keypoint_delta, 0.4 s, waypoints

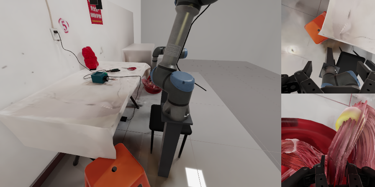R 193 914 1913, -41 91 0, -91 -41 -1, 34. L -141 -56 449, 0 100 0, -15 0 99, 86. Camera 1159, 0 52 86, 100 0 0

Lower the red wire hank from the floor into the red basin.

R519495513476488497537517495 L500500500499500505501500496
